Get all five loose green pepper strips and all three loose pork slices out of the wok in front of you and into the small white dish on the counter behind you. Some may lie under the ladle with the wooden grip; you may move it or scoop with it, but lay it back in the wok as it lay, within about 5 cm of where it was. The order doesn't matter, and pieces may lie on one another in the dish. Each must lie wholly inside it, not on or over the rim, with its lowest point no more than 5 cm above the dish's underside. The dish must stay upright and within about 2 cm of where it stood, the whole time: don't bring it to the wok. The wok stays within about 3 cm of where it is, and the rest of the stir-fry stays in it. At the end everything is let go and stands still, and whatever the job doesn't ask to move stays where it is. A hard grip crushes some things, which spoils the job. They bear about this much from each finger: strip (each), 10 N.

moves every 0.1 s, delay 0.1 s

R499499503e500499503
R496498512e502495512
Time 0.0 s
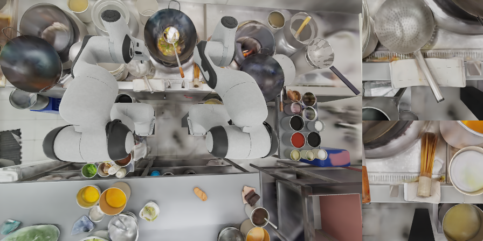C584 R557674360502600500600498503078e557589244 L441676357499600498600501501078e443589243

R491496527501498500500e503489527
R484495545502497500500e504484546
R476498563502496500500e505479567
R468503579501495500500e503478587
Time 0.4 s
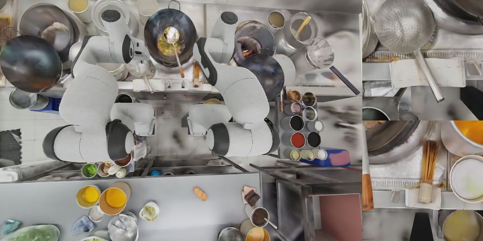C584 R554670368501600504600498505078e557587252 L441676357499600498600501501078e443589243

R461511592501495501500e500481604
R453521602500496501500e494488617
R446532608501496501500e488498625
R440543609501496501500e482510628
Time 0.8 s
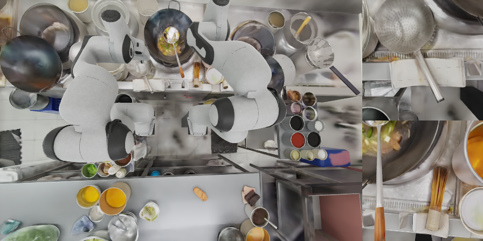C584 R542672392500600509599499512078e557583274 L441676357499600498600501501078e443589243

R455538581e484512597
R452544578500497500500e480522594
R448549575501497500500e476530589
R440555577503497500500e471539589
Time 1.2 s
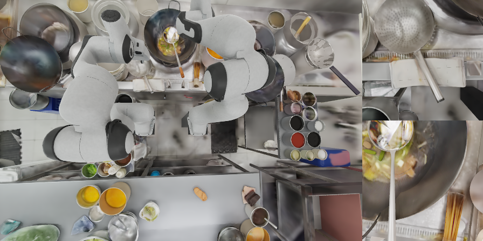C584 R529681412498600509599500516078e553586299 L441676357499600498600501501078e443589243

R437563574503497500500e467546587
R441566566502497500500e466550579
R450563556502497499500e469550567
R461552545e474544552
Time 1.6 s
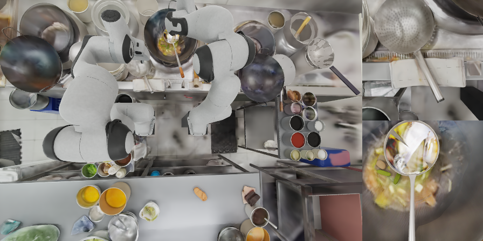C584 R509699430496599512598501522078e544597321 L441676357499600498600501501078e443589243

R474537534e481533536
R486521523e488521521
R495509516
R499503511502501499500
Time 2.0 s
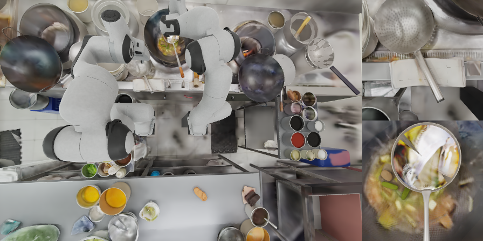C584 R503708437496599512597501523078e540604330 L441676357499600498600501501078e443589243

R501501507
R501502505
R501504504
R501504503
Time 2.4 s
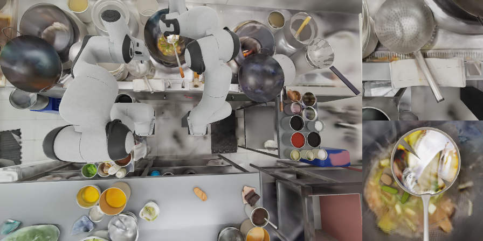C584 R503708438496599512597501523078e540605331 L441676357499600498600501501078e443589243

R500504503
R499503502
R499502501
R499500501
